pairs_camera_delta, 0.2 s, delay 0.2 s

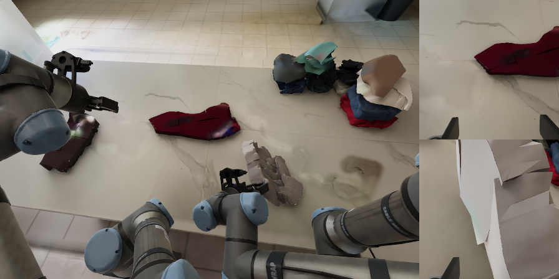R 179 172 759, 63 -11 77, 75 -18 -64, 87. L -334 -97 616, 11 8 99, 99 8 -12, 87. Camera 875, -4 -54 -84

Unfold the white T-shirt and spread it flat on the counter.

R: position x=-3 y=-18 z=-30 rotation rx=-0.2 ry=-5.1 rz=+3.3 grip=+1 | L: position x=+0 y=+0 z=+0 grip=-1
